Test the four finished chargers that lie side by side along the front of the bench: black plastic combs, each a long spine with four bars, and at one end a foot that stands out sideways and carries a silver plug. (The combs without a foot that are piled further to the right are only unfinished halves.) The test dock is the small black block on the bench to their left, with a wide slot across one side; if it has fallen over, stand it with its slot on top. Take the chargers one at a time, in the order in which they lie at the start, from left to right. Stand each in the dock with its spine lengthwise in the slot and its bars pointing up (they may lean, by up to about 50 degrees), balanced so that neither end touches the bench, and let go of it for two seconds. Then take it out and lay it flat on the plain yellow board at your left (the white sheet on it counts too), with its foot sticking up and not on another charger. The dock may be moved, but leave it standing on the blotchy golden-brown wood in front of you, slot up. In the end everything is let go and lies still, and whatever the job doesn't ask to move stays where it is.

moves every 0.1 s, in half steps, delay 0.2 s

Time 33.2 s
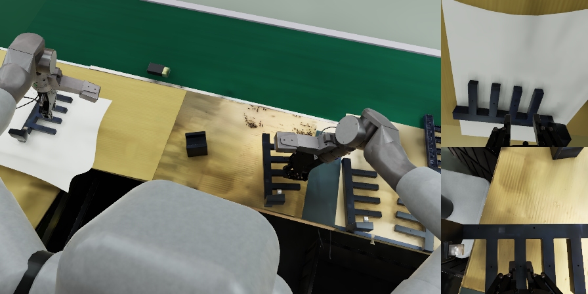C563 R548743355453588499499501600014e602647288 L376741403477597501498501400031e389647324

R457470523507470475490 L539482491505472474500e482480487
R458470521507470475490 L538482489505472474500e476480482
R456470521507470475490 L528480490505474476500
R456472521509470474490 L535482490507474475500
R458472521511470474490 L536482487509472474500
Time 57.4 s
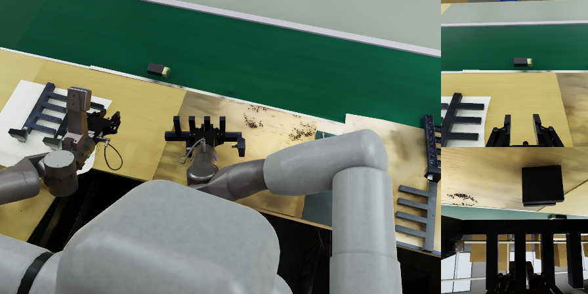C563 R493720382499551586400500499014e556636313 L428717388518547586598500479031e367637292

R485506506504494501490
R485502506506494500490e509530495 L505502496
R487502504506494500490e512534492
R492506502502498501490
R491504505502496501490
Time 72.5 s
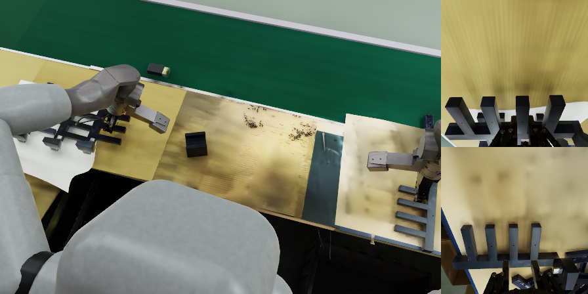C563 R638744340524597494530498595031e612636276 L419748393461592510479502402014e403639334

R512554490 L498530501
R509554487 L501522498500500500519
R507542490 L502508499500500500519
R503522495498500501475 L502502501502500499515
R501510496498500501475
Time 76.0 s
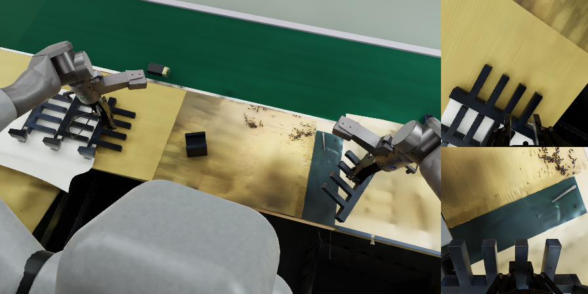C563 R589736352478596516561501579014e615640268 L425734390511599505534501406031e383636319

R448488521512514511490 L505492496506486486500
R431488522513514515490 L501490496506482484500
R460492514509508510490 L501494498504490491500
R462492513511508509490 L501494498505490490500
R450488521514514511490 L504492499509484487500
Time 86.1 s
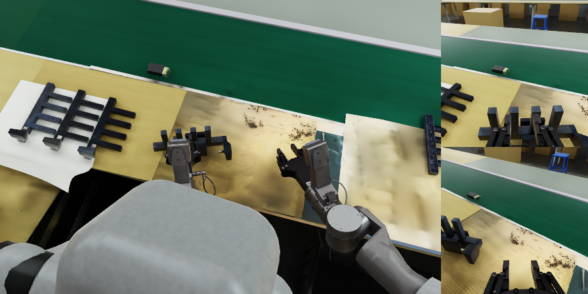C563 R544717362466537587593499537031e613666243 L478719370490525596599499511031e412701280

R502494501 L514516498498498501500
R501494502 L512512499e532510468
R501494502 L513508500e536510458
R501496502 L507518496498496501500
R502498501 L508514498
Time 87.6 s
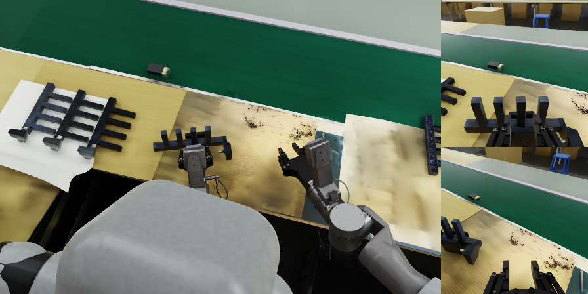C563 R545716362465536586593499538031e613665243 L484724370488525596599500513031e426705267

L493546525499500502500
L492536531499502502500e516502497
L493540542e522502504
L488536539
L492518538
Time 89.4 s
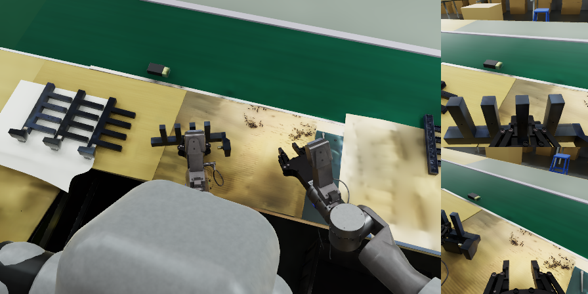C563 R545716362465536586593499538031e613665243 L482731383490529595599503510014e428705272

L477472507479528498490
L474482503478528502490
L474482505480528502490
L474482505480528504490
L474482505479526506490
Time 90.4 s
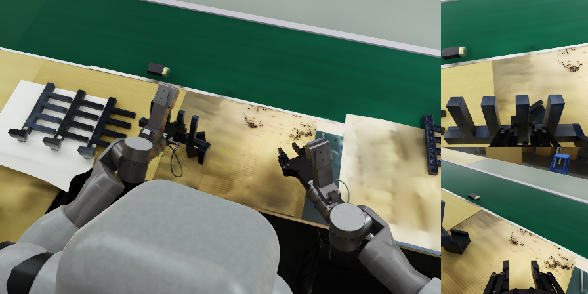C563 R545716362465536586593499538031e613665243 L474725384530567567591501458014e401695283

L472492512483526513490e439426576
L470498511484528517490
L473502508482528518490
L472502510483528520490
L474502512485528519490e475406570
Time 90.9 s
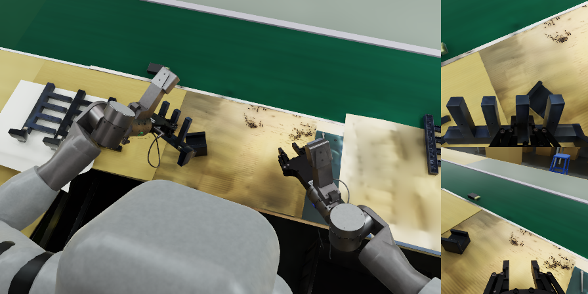C563 R545716362465536586593499538031e613665243 L469725384537582544577500436014e389680299

L470506511487528520490
L470508511488528522490
L474510510486528523490
L476510509488528522490e516426556
L476512509490530524490e521430552
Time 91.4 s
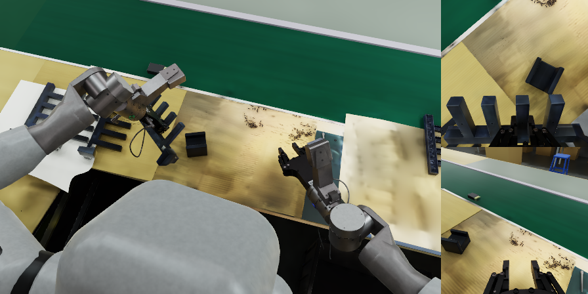C563 R545716362465536586593499538031e613665243 L464728384530593521557500418014e386661314

L472516510491530526490
L476518509491528526490
L477518507493528525490
L479522506493530525490
L477524507495530524490
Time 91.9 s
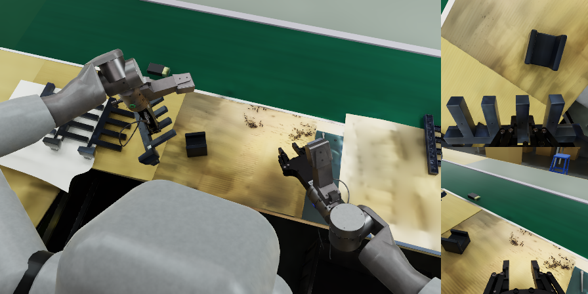C563 R545716362465536586593499538031e613665243 L458733385514599505533501406014e392648326

L476524505495530526490
L476526503497530526490
L480524504498528523490
L482520503498522521490e535478521
L486516502499518517490e532480518
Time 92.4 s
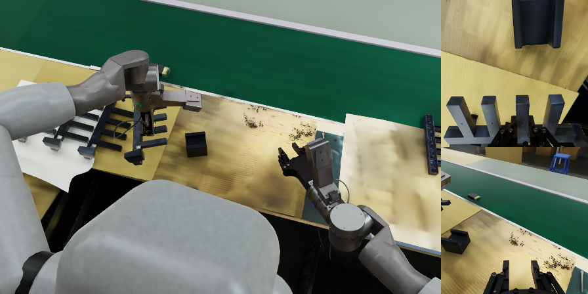C563 R545716362465536586593499538031e613665243 L452739385492600500507501400014e402642333

L487512506502516514490
L487510506501514512490
L490510503501512510490
L490510503501512510490
L490512503501512510490
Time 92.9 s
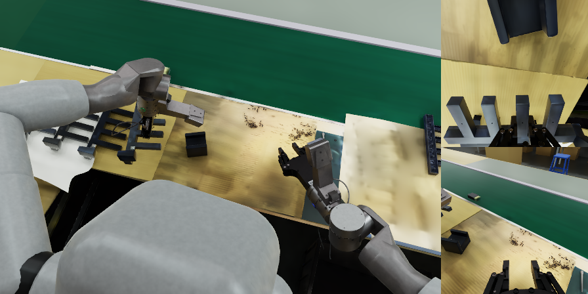C563 R545716362465536586593499538031e613665243 L449743385479598502492500400014e408639337

L494506502500508506490e517490508
Le510488505
L497496505
hold
hold
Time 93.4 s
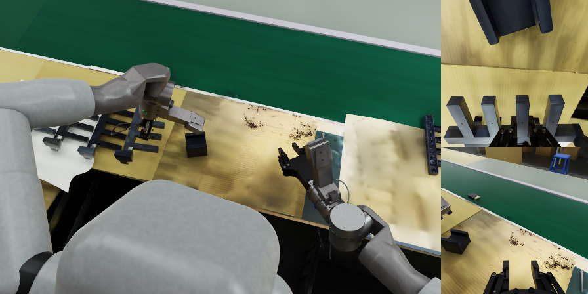C563 R545716362465536586593499538031e613665243 L448745385475597503485499401014e411638338

hold
L497506503504506505490
L490512503505510511490
L489534499503512512490
L491552496501510512490
L493552496500506508490
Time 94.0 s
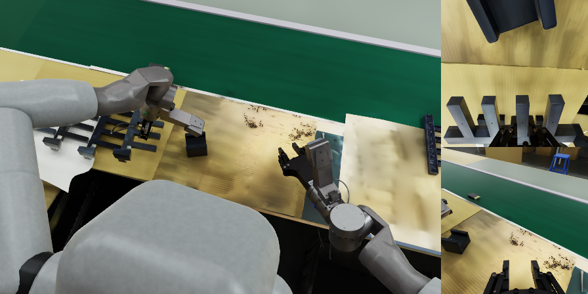C563 R545716362465536586593499538031e613665243 L446746387470595507481502402014e413638338

L497542497
L498522499500500500519
L499508498500498500519
L500500500499500498515
hold
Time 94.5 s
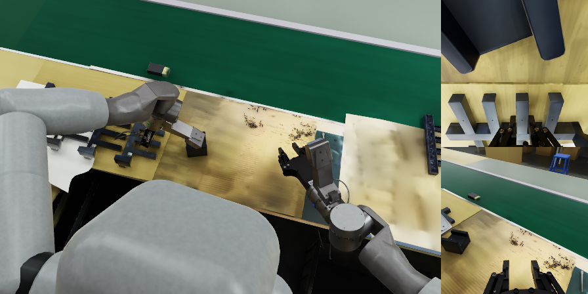C563 R545716362465536586593499538031e613665243 L445755386467594509477501403023e416644339

hold
hold
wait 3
L508474498
L517446495
L518416499
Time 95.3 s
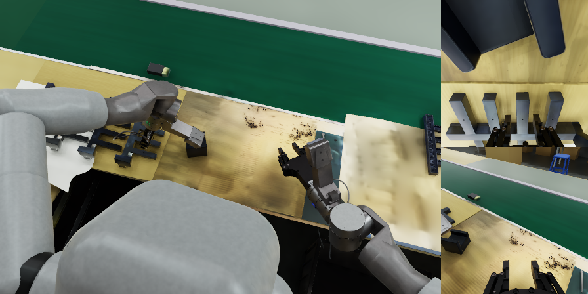C563 R545716362465536586593499538031e613665243 L445755386467594509477501403031e416642339

L511402501
L506406505
L503418503e499432496
L501456502e504456499
L496482507
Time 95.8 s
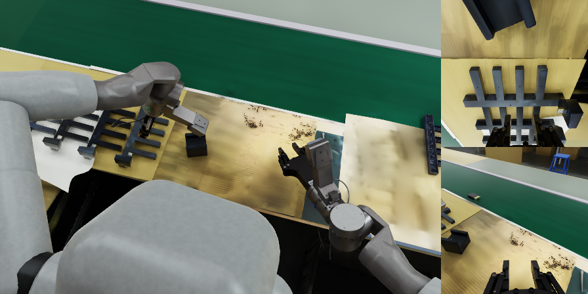C563 R545716362465536586593499538031e613665243 L449735385468594508477501403031e413631339

hold
hold
hold
hold
hold
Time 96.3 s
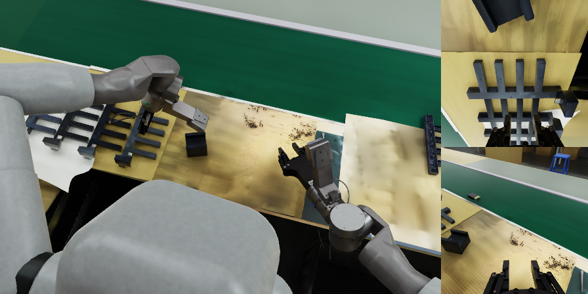C563 R545716362465536586593499538031e613665243 L449731385468594509477501403031e413626338

hold
hold
hold
hold
hold
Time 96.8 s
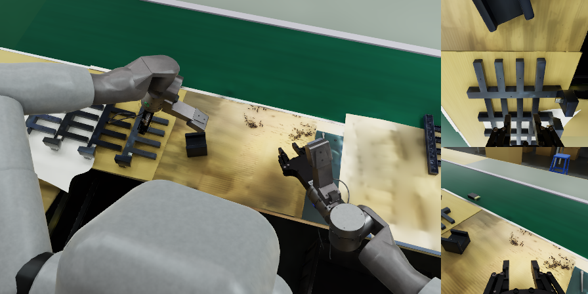C563 R545716362465536586593499538031e613665243 L449731385467594509477501403031e413626338

hold
hold
hold
hold
hold
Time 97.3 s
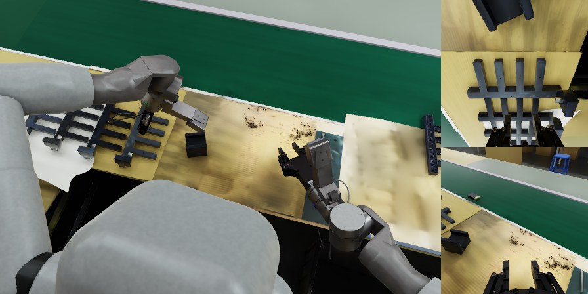C563 R545716362465536586593499538031e613665243 L449731385467594509477501403031e413626338

done
